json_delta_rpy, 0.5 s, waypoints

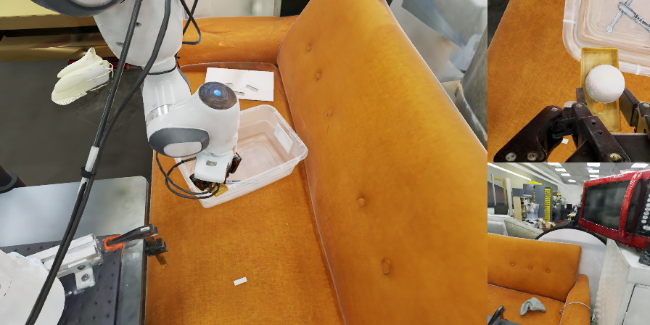R 347 308 236, -7 11 -99, 88 48 -1, 39. Camera 360 -199 984, 7 60 -79, 99 -12 0

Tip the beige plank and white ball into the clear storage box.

{"arm": {"position": {"x": 11.1, "y": 76.1, "z": -14.8}, "rotation": {"roll": -3.5, "pitch": -1.5, "yaw": 4.1}, "grip": 0.00}}
